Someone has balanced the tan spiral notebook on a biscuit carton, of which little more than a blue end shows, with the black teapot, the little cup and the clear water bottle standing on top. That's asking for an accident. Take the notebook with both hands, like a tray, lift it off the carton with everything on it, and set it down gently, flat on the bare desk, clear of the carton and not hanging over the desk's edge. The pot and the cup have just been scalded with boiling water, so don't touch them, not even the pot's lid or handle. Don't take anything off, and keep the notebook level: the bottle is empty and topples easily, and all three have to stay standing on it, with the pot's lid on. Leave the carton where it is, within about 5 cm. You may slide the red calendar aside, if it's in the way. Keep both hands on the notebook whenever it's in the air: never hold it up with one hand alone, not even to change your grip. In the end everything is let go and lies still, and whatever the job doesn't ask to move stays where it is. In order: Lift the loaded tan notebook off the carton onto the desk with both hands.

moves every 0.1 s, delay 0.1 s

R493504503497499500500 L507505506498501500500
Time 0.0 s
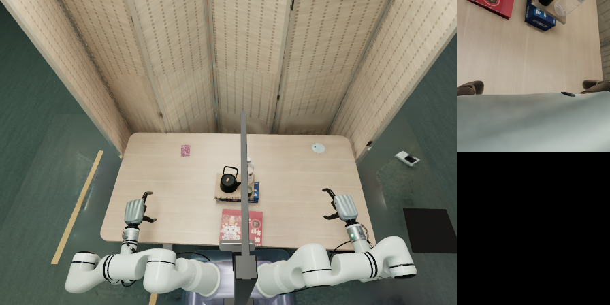C556 R602777368439568542498446584104e621709293 L409784370545575549482454587105e384717294

R486509507495498500500 L513510511496502499500
R476516512491496500500 L526516520494504498500
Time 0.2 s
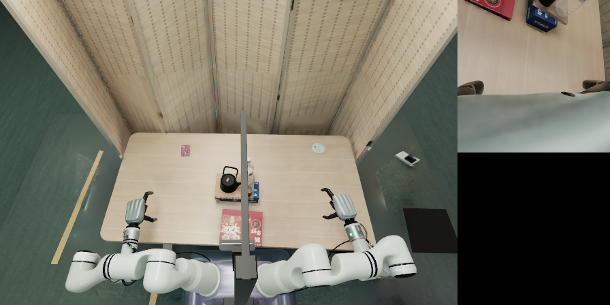C556 R600778369439568539497448586104e621709294 L410786372545576547482456588105e384717296

R468522516488495500500 L533521527492505498500
R459526520485494500500 L544526534490507496500
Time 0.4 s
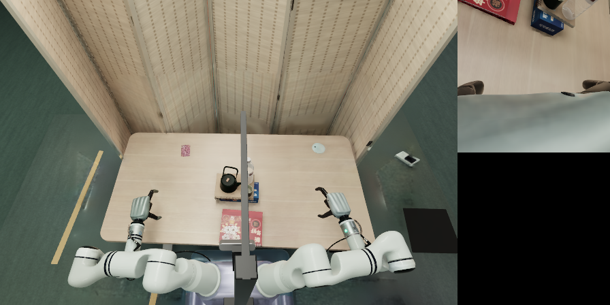C556 R594782372437571532495455589104e621707298 L415790376546578542484461591105e385718300

R455529522483493500500 L548530538488507496500
R453530524483493500500 L551531540488508497500
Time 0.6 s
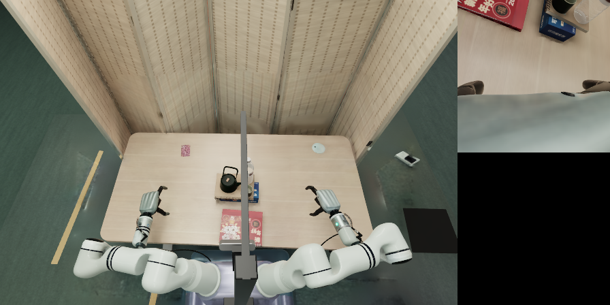C556 R585788376436574521490465593104e619706305 L424796383550580533487469594105e387720307

R453530524483493500500 L551531540489508497500
R450530523483493501500 L550531539488508497500
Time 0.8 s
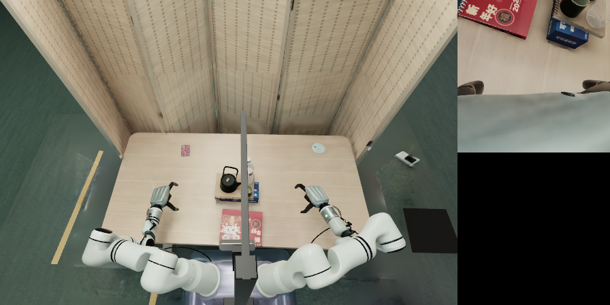C556 R576794381436576508486477596104e617706313 L434803391553581524492477597105e391722316

R451529524483493501500 L550531539488508497500
R455527523484493501500 L547528537489507497500
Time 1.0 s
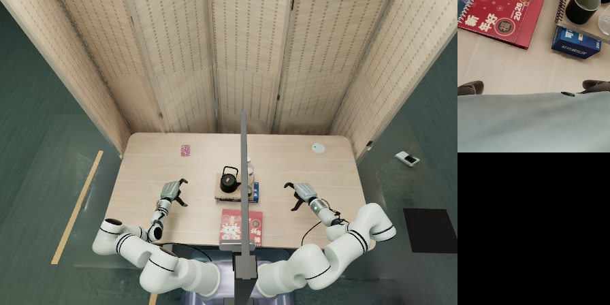C556 R566801386435576496481489598104e612706321 L443809399556582513496486599105e396725325

R458525521486493500500 L544527534490507498500
R465522516488495499500 L536522528492506498500
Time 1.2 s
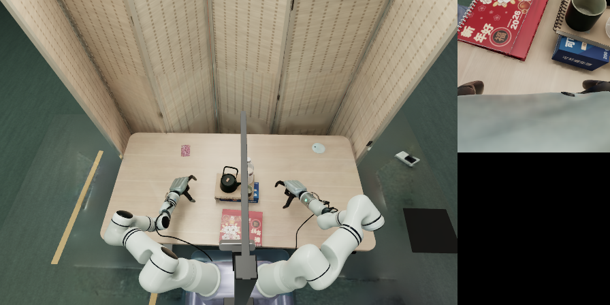C556 R557806391435574484476500597104e607708329 L453815406558581504501494600105e403727332

R470518512490496499500 L529518523493504499500
R480512509493497500500 L519514515495503500500
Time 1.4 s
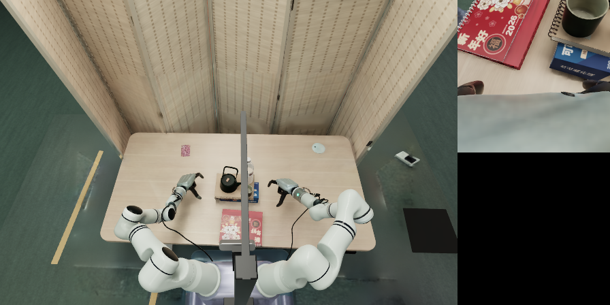C556 R550811394436573476473508596104e601709335 L459820411559581497504500600105e409729337

R486508506496497500500 L515509511497502500500
R493505503498498499500 L507506506
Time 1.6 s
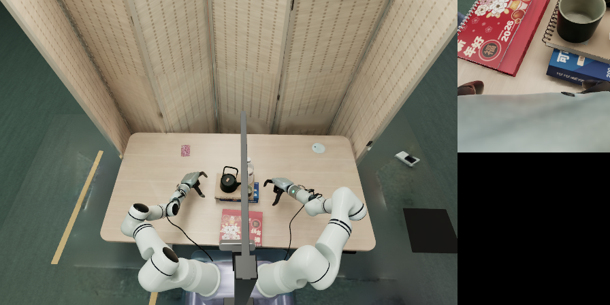C556 R547813396436571472472512595104e598711337 L463822414559580494506503600105e414731339

R496502501 L504502503
hold
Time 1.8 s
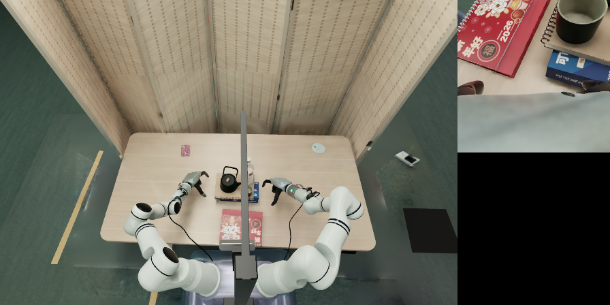C556 R545814396437571470471514595104e597711338 L464823415559580493506504600105e415732340

hold
hold
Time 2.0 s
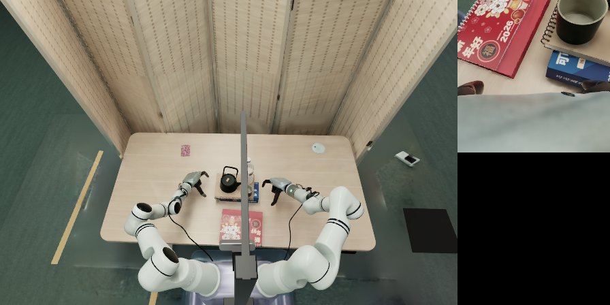C556 R545814396437571470471514595104e597712338 L464823415559580493506504600105e416732340

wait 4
R494507502 L507500501
R489513504 L514500502500501499500
R483513502 L519499500
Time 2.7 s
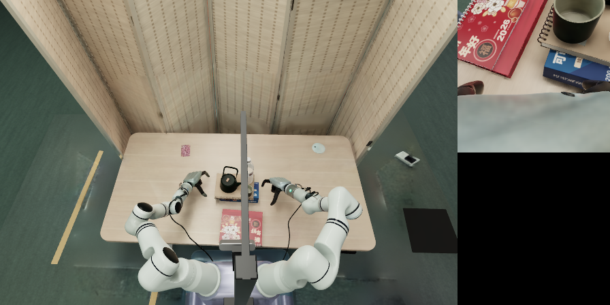C556 R544816397437572470471514595104e596713339 L466823415559580493507504600105e416732340

R482511501 L518500499
R483507501 L517499498
